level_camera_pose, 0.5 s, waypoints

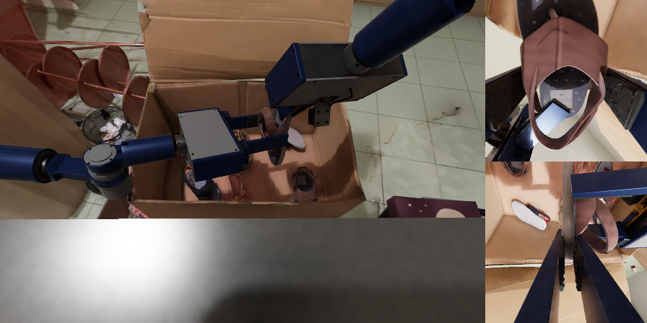R 80 340 278, -29 91 31, -94 -21 -27, 7. L 58 382 265, 94 17 30, -34 33 88, 69. Base. Head 0 63. Camera 628, 0 89 45, 100 0 0
R520585319471591531406479473007 L514595316594517530466533588069 B500500500 E500500

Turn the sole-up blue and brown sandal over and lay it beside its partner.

R520585320471591531406480473017 L514595316594517530466533588030 E500499
